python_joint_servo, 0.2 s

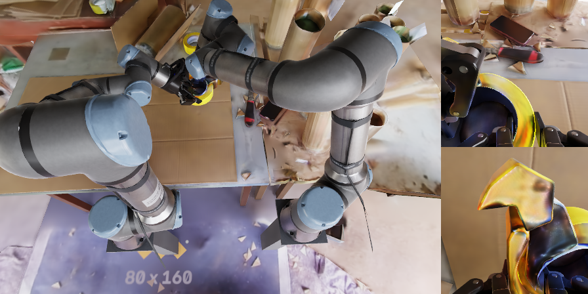R joints -52 -114 -93 -52 106 126, 563 63 150, -2 34 -94, -100 -7 0, 36. L joints -83 -94 -124 -55 50 94, 463 56 143, 5 -64 -77, -100 -7 0, 29. Camera -159 -20 928, 45 -1 -89, -4 -100 -1
right.servo_j([-0.907, -1.986, -1.621, -0.903, 1.858, 2.193])
right.gripper.move(0.036)
left.servo_j([-1.445, -1.637, -2.163, -0.956, 0.877, 1.636])
left.gripper.move(0.029)

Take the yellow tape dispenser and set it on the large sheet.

right.gripper.move(0.006)
left.servo_j([-1.445, -1.638, -2.164, -0.955, 0.877, 1.636])
left.gripper.move(0.000)
